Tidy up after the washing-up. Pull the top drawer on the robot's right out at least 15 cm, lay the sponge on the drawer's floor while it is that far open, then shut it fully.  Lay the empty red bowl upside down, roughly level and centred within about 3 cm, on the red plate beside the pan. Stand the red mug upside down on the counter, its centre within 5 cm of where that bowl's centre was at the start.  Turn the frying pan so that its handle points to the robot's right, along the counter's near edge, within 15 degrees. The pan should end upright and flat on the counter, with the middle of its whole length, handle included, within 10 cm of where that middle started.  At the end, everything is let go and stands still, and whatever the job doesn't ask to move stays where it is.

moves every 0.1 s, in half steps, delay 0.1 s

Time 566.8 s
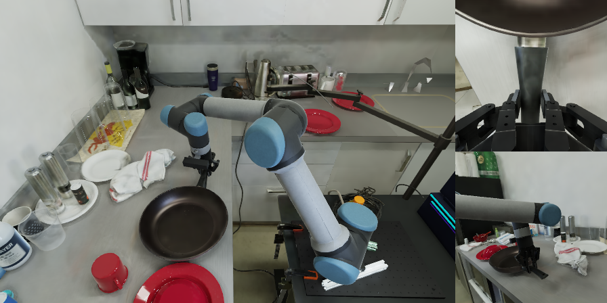C539 R478685441504598520402500520026

R489500499500494500490
R489500499500494500490
R489500499500494500490
R489500499
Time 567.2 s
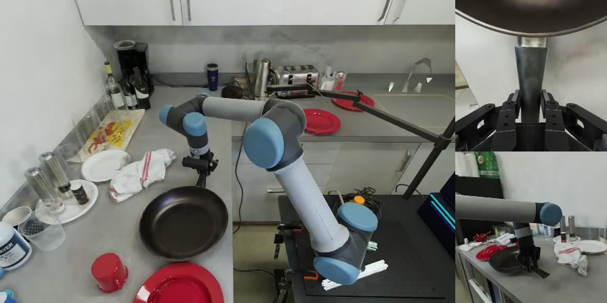C539 R477685441504598520402500518026

R489500499500494500490
R489500499
R489500499500494500490
R489500499500494500490
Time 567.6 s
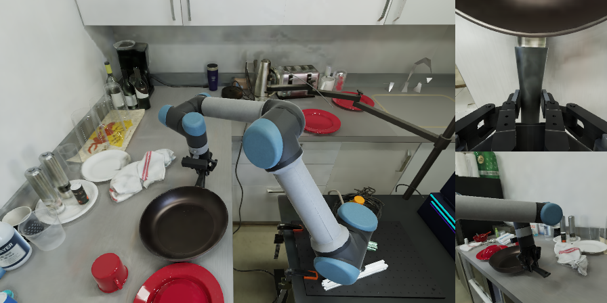C539 R476685441503598520401500516026

R490500497500494500490
R490500497
R492500498
R495500497
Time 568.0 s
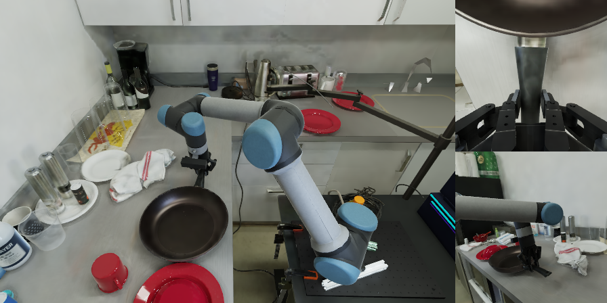C539 R475685441503598520401500514026

R496500498
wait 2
R499500497501496498490
R499500497501494498490
R499500497500492500490
R499500497500492500490
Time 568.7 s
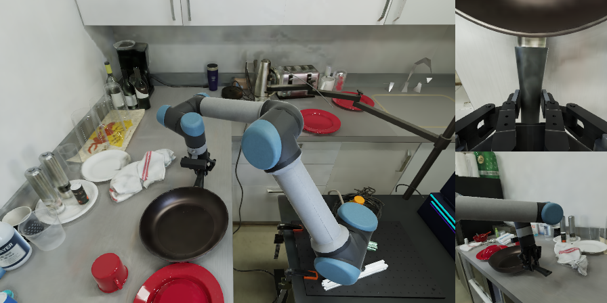C539 R474685441503598521401500512026

hold
hold
R503500499500498500525
R503498499500500500525
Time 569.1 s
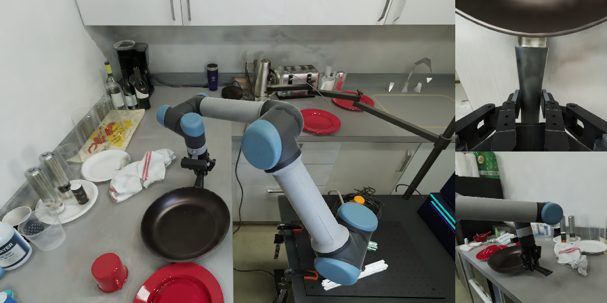C539 R474685441502598521400500510026

R503498499500500500525
R503498499500500500525
R503498499500500500519
R503498499500502500505
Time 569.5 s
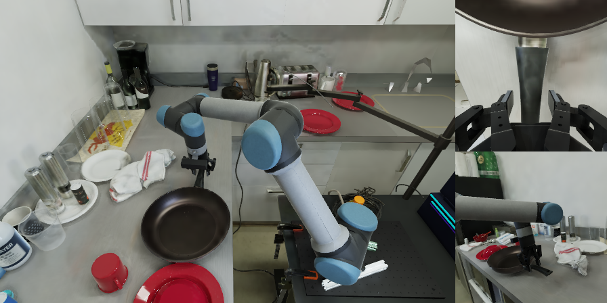C539 R474685441502598521400500509051

hold
hold
hold
hold
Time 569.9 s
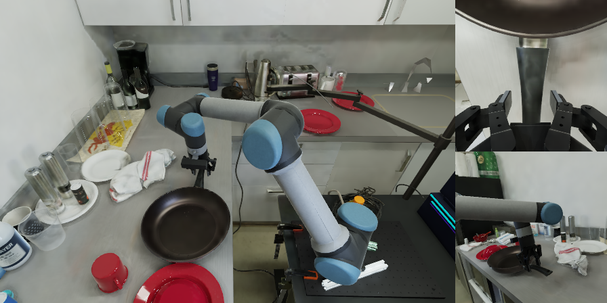C539 R474685441502598521401500510051

hold
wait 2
R499466497500498500509
R498432495500498500509
R506394489500498500534
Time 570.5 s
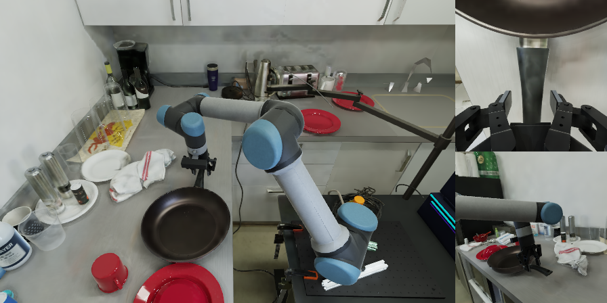C539 R474683440503598520401500510051

R512366486500500500534
R520354483500500500526
R526350484500500500525
R523384487500500500512
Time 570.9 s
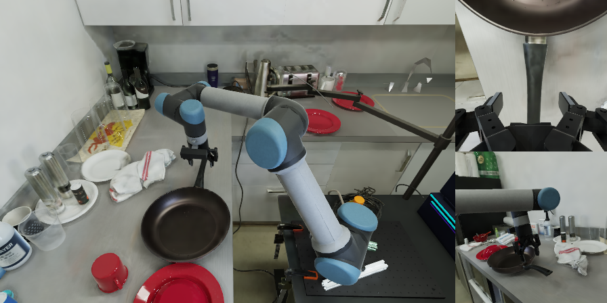C539 R476667439503598520401501510085

R515420492
R509454496
R503476499
R502488501
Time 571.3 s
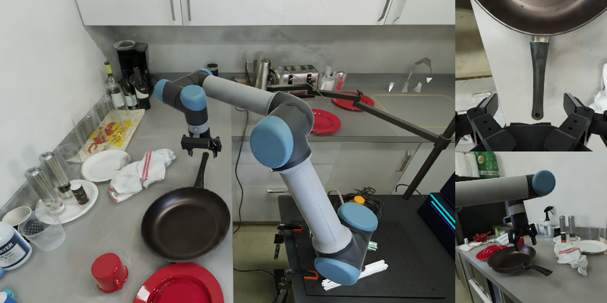C539 R478658438503598520401501510085

R499494502
hold
hold
hold
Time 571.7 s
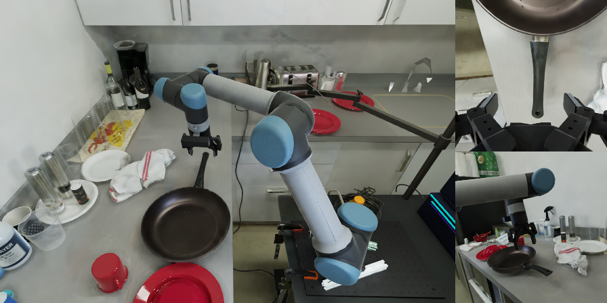C539 R478657438503598520401501510085

hold
hold
hold
hold
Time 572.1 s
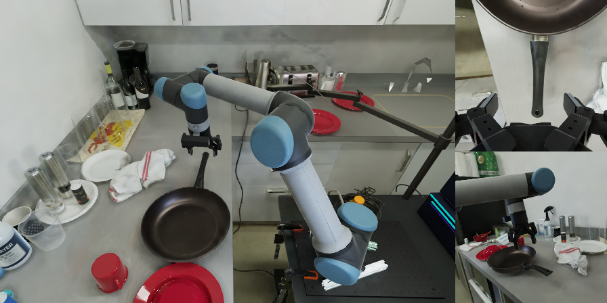C539 R478657438503598520401501510085

hold
hold
hold
hold
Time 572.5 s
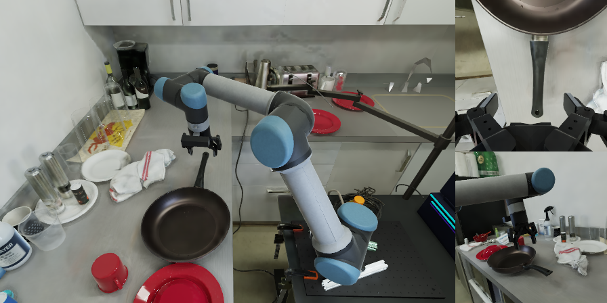C539 R478657438503598520401501510085

hold
hold
hold
hold
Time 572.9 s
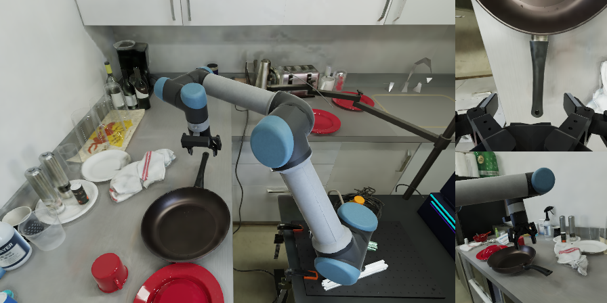C539 R478657438503598520401500510085

done
